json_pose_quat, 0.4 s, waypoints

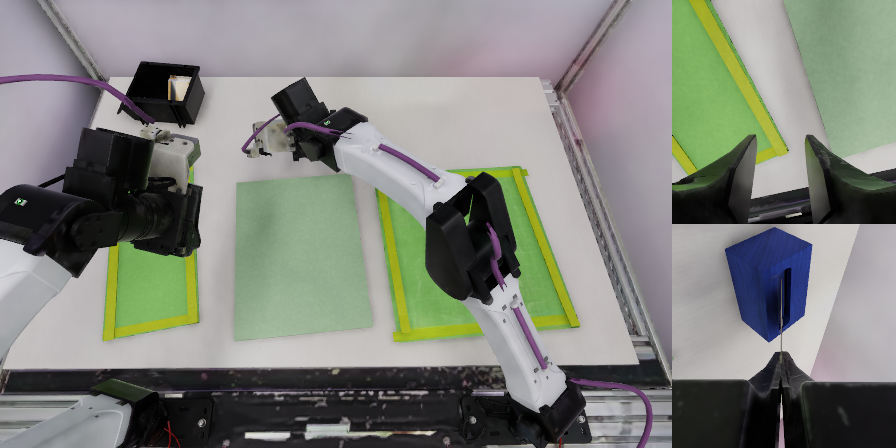R 531 9 93, 71 7 -71, 70 8 71, 1. L 258 237 170, 50 -12 -86, -25 -97 0, 35. Camera 3 8 709, 45 -1 -89, -1 -100 1
{"right": {"position": [0.531, 0.009, 0.093], "rotation": [0.261, 0.616, 0.689, 0.281], "gripper": 0.001}, "left": {"position": [0.258, 0.237, 0.170], "rotation": [0.032, 0.957, -0.120, 0.264], "gripper": 0.035}}

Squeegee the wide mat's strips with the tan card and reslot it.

{"right": {"position": [0.535, 0.013, 0.089], "rotation": [0.261, 0.613, 0.689, 0.285], "gripper": 0.000}, "left": {"rotation": [0.032, 0.957, -0.121, 0.263], "gripper": 0.036}}
